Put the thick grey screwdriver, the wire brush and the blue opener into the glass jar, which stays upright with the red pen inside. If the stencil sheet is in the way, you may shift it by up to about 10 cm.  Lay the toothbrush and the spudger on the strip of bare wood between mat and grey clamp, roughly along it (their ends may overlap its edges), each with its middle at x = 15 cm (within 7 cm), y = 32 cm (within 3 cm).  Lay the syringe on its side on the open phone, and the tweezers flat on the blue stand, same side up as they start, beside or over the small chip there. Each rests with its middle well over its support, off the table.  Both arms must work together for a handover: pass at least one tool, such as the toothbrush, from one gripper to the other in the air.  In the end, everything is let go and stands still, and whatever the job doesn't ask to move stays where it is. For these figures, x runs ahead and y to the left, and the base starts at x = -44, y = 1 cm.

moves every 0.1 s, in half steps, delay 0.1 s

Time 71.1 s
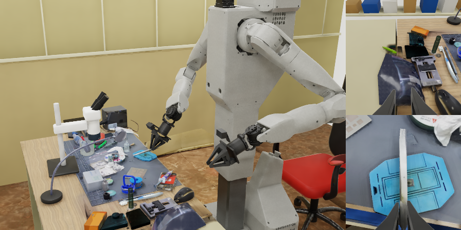C519 R474712721447577464442498581010e526650844 L534667592416542465462500592018e676635661 E500560

R501512487e523518486
R500514494e529518488
R503518497
R516522498
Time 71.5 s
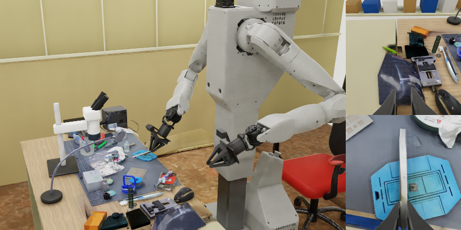C519 R473713719447576463442498581010e529652842 L534667592416542465462500592018e676635661 E500560

R506512502500500500514
R500502500500500500511e512506498
R501502498500500500507e512506498
R503502499
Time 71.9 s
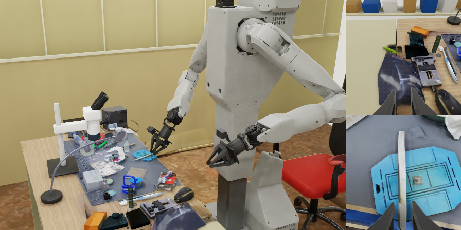C519 R474716719447577464442498581020e530653842 L534667592416542465462500592018e676635661 E500560

R507504499
hold
hold
hold
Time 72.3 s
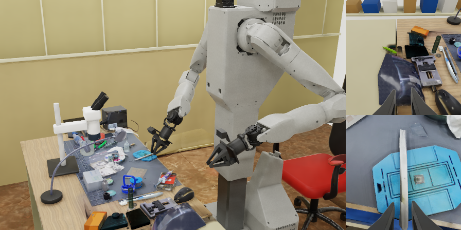C519 R475716719448577464441498581020e531653841 L534667592416542465462500592018e676635661 E500560

hold
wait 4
R514464519500496500500
R527426539499492502500
R501410561498486504500
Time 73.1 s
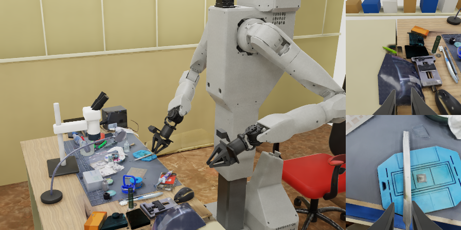C519 R477711719449577461440500580020e531652844 L534667592416542465462500592018e676635661 E500560

R460426581500484504500e485434587
R438456580503486503500e484436576
R438472571502490505500
R462490555500486500500
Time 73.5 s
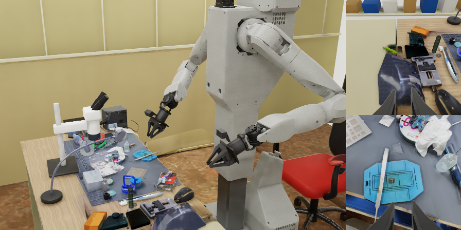C519 R469697732451575455432499574020e528640858 L534667592416542465462500592018e677635661 E500560

R450492557499490502500
R440494561500490504500
R431498566501490507500
R434510564501490507506
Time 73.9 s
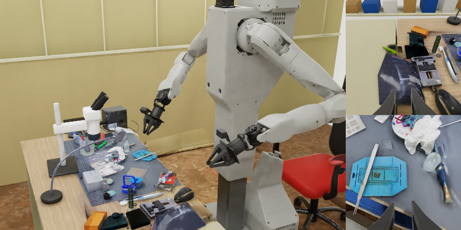C519 R463697741456574449426502567020e524630867 L534667592416542465462500592018e677635661 E500560

R439520559500492504506
R446524551501492503500e496478516
R463516537501494503500e501488509
R473520513
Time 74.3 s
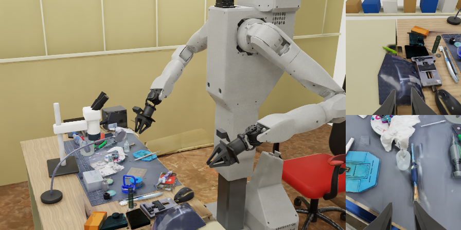C519 R451700752457573446421500562025e521623871 L534667592416542465462500592018e677635661 E500560

R486530496499496502500
R484530491
R482520492499498502500
R479510493
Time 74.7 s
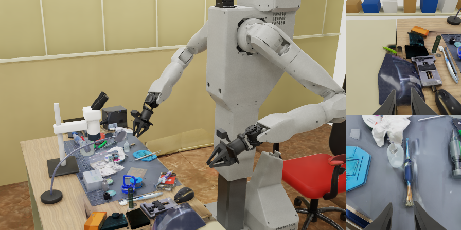C519 R449706752459573445420500560025e521625869 L534667592416542465462500592018e677635661 E500560

R483508495499498502500
R486512496
R490514498500498500500
R489512495499498502500
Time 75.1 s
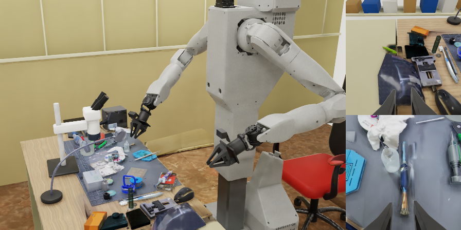C519 R446708751459572444419499559025e520627867 L534667592416542465462500592018e677635661 E500560

R489508495
R493504497
hold
hold
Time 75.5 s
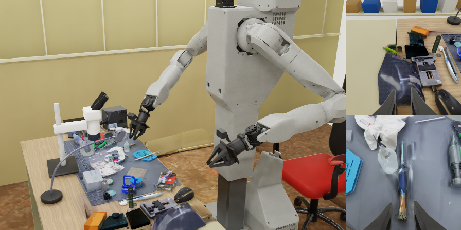C519 R445709751459572444419499559025e520628866 L534667592416542465462500592018e677635661 E500560

hold
R486514488
R476528475
R473534465
R481530464
R485522474
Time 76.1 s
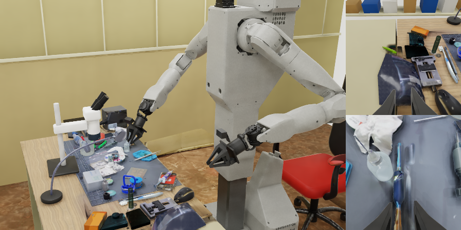C519 R441715747458572444419499559025e518633861 L534667592416542465462500592018e676635661 E500560

R488516482
R492510492
R495506496
R498502499500500500495
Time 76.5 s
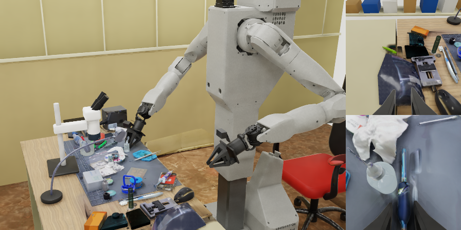C519 R439718743459571443419499558025e518636857 L534667592416542465462500592018e676635661 E500560

R498500499500500500495
R499498502500500500490
R499500502500500500490
R499500502500500500491
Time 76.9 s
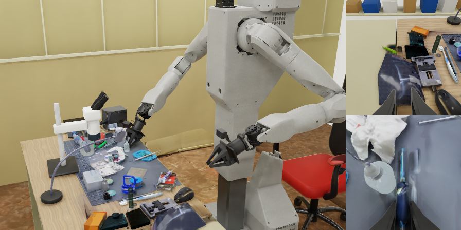C519 R439718743459572444419499558016e518636856 L534667592416542465462500592018e676635661 E500560

R500500500500500500493
R499500502500500500495
R500500500500500500495
R493476512500500500505
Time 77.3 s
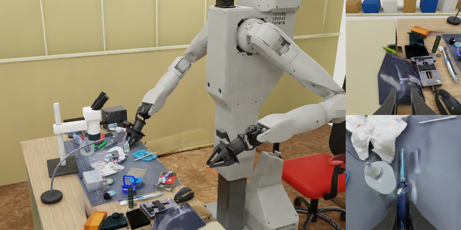C519 R439718743459572444419499558014e517636857 L534667592416542465462500592018e676635661 E500560

R485454524
R480438537
R473438545
R488466530e503480523
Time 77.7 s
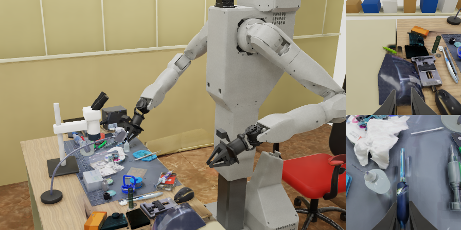C519 R436709747459571443419500558014e517632860 L534667592416542465462500592018e676635661 E500560

R500490511e506498507
R509508499
R518514494
R508506497
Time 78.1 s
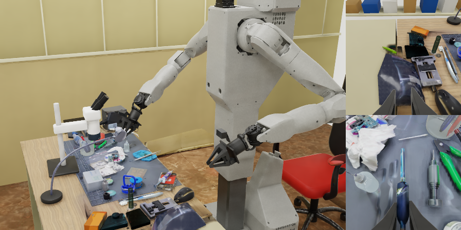C519 R434705750458571444419498559014e516629863 L534667592416542465462500592018e676635661 E500560

hold
hold
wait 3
R486492496510492508500
R474484494518482518500
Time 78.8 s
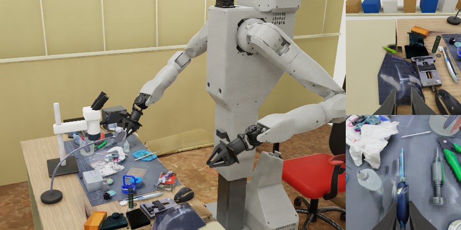C519 R435706750458572444418497558014e516629863 L534667592416542465462500592018e676635661 E500560

R463474489521476522500
R454468490521476522500
R454468492523476523500
R454470496523476523500
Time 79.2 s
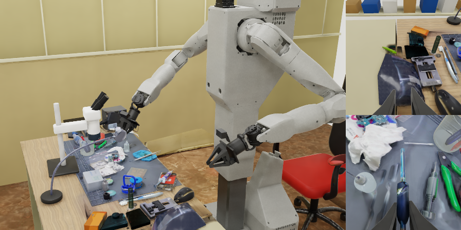C519 R430703747458574448411479541014e511627861 L534667592416542465462500593018e676635661 E500560

R458472496524476521500
R458472496524478521500
R456468492524476521500
R456470492524476521500
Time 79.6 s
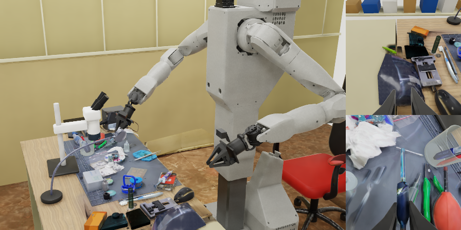C519 R424699746456577453410461520014e503624858 L534667592416542465462500593018e676635661 E500560

R455470494523476518500
R456470492523476518500
R456470490525476519500
R456470490525476519500
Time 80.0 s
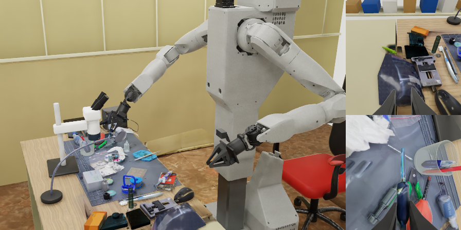C519 R417695745454579459414448495014e496619855 L534667592416542465462500593018e676635661 E500560

R456468490524474516500
R458468487524474516500
R456468486524474516500e471486477
R459470485522474516500e471486475
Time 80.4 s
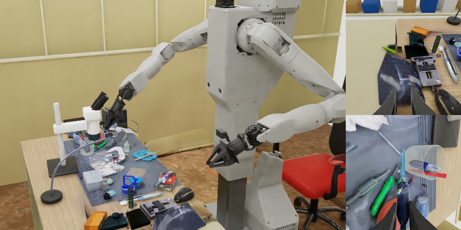C519 R410691744453581466424443470014e490615852 L534667592416542465462500593018e676635661 E500560

R461474484522472514500
R464478487525472513500
R456468486524474514500
R457466484524474514500
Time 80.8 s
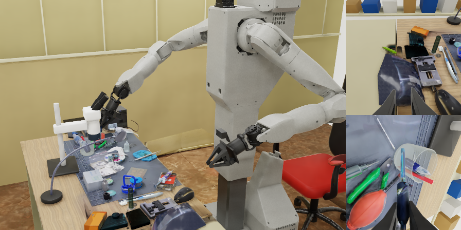C519 R404688743452583471437444446014e484612847 L534667592416542465462500593018e676635661 E500560

R459468485525472513500
R460472486525472513500
R462476486524472510500
R460474486524472510500
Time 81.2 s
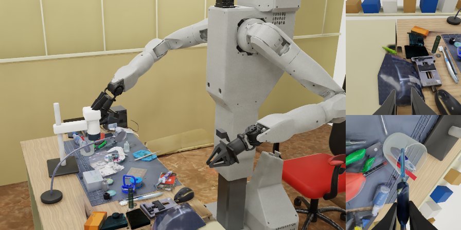C519 R396683740451583476455451425014e479607842 L534667592416542465462500593018e676635661 E500560

R460474486526472511500
R460476486526472511500
R463478485523474507500
R467482486521478507500
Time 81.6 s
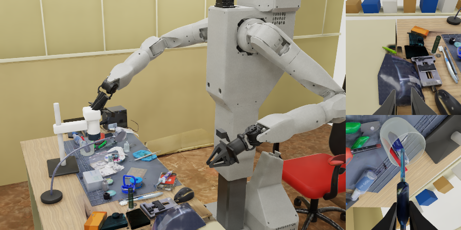C519 R390679738450584481474464410014e474604836 L534667592416542465462500593018e676635661 E500560

R472484490517484507500e488496476
R480492490512488503500e491502479
R485500489508490501500
R487508495510490502500
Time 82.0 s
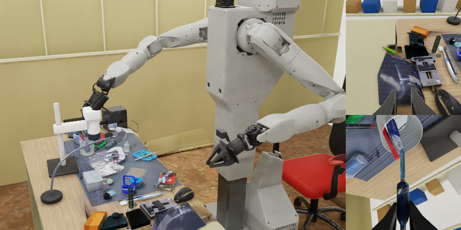C519 R384676736448584484486473405014e471602832 L534667592416542465462500593018e676635661 E500560

R489508495510492502500
R488506493508492501500
R487500490506492502500
R490496494
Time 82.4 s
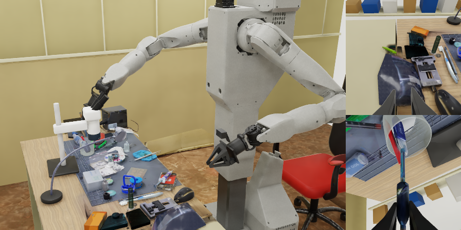C519 R383679735449585486491479403014e470603829 L534667592416542465462500593018e676635661 E500560

R494496498
hold
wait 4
R507516494
R515536489
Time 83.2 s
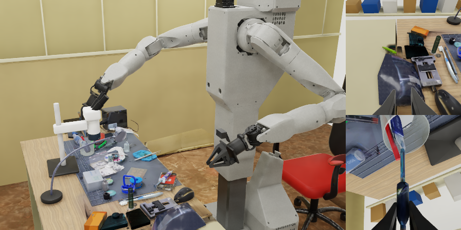C519 R382678734449585486493480402014e470603827 L534667592416542465462500593018e676635661 E500560

R522552483
R524558484
R519548491
R513536495
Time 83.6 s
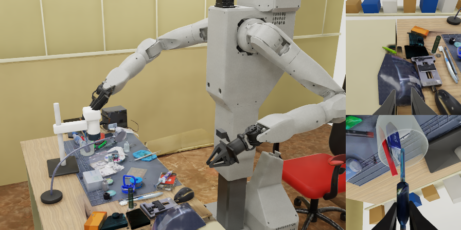C519 R385686732449585486494480402014e470606825 L534667592416542465462500593018e676635661 E500560

R509528495
R507524494
R507522494
R507518494
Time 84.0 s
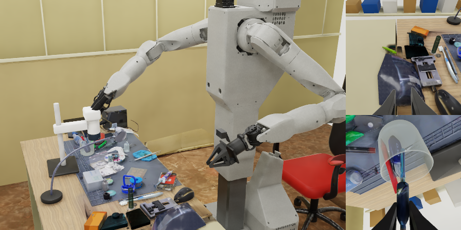C519 R386691731449585486493480402014e471608824 L534667592416542465462500593018e676635661 E500560

R506516496
R507518499
R508520497
R508520497
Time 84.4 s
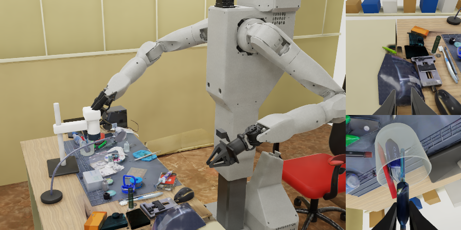C519 R386693730448584486493480402014e471609823 L534667592416542465462500593018e676635661 E500560

R507514499500500500515
R504508500500500500515
R503504499500500500511
hold
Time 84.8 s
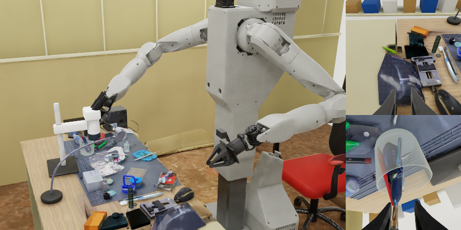C519 R387695730448584486494480402028e471610822 L534667592416542465462500593018e676635661 E500560

hold
hold
hold
hold
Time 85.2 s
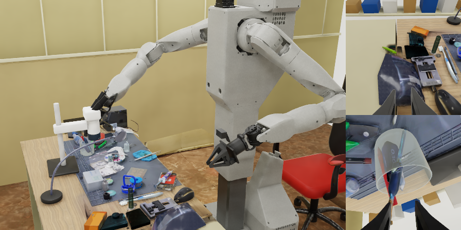C519 R387695730448584486494480402028e471610823 L534667592416542465462500593018e676635661 E500560

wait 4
R518476508494508498500
R538452514487516495500
R540456514482524492500
R521472528479530493500
R520492530480532492500
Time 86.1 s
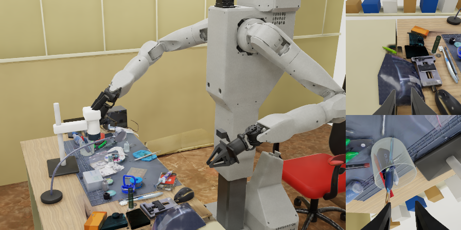C519 R393687729449584483481469407028e473609828 L534667592416542465462500592018e676635661 E500560

R532500527479528489500
R534504523479528489500
R532502522478528491500
R527504524478530491500
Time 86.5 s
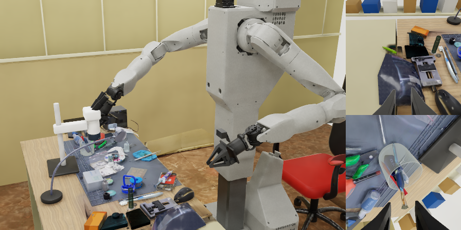C519 R398686733451585480460457419028e477611835 L534667592416542465462500592018e676635661 E500560

R528508527479530489500
R528512527479530489500
R529514525479528489500
R529516525479528489500
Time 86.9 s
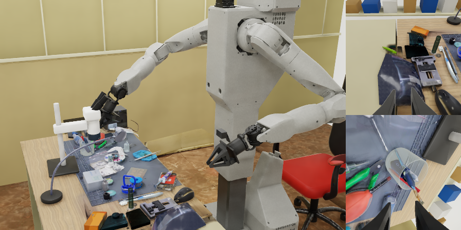C519 R403687736452584476441449437028e481614840 L534667592416542465462500592018e676635661 E500560

R528516527479528487500e536526528
R530516528479530487500e536528528
R532520527479530487500
R534526527480528485500
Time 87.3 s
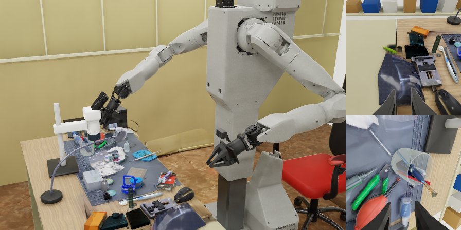C519 R407687740452583472427445461028e488618845 L534667592416542465462500592018e676635661 E500560

R530522526480528485500
R526518526480528485500
R528518527480528485500
R528520527480528485500
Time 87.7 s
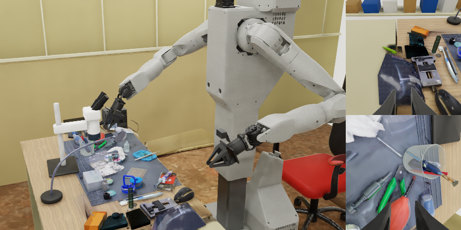C519 R412690743454583469416448485028e494622850 L534667592416542465462500592018e676635661 E500560

R530524528481528483500
R530524528481528483500
R528522527481528483500
R529522525481528483500
